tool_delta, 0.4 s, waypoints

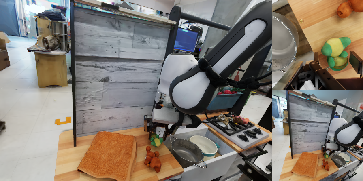R 143 374 432, 0 100 3, -100 0 -1, 60. Camera 514, 6 38 92, 99 -15 0

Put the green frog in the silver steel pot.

R505504509499503502460
